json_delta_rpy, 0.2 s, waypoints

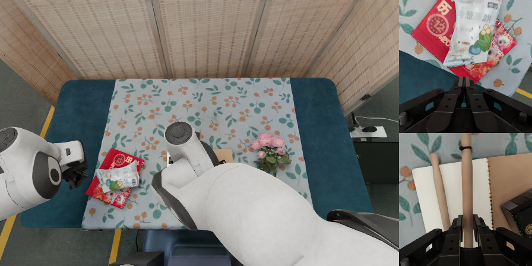R 405 23 88, 1 -1 -100, -8 -100 1, 15. L 366 393 152, 0 0 -100, -93 -37 0, 1. Camera 194 -26 878, 41 0 -91, -3 -100 -1

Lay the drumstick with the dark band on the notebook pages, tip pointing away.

{"right": {"position": {"x": -8.6, "y": -4.7, "z": -36.2}, "rotation": {"roll": 0.5, "pitch": 0.3, "yaw": 5.7}, "grip": 0.00}, "left": {"position": {"x": 0.1, "y": 0.1, "z": 0.1}, "rotation": {"roll": 0.1, "pitch": 0.1, "yaw": 0.0}, "grip": 0.00}}
